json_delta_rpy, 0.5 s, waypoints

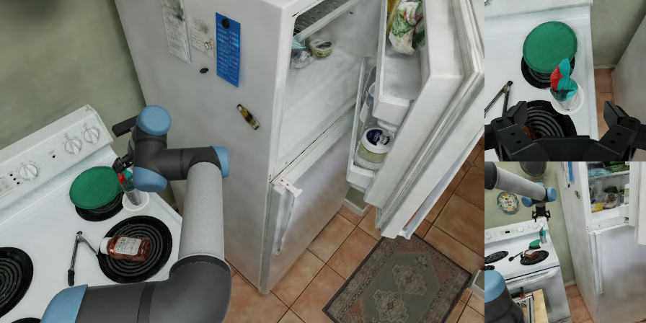R 422 520 276, 3 49 -87, 94 -31 -15, 85. Camera -2 -49 1065, 57 27 -78, 44 -90 1

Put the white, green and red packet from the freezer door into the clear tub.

{"arm": {"position": {"x": 1.1, "y": -1.8, "z": 6.8}, "rotation": {"roll": 0.4, "pitch": -0.4, "yaw": 0.0}}}
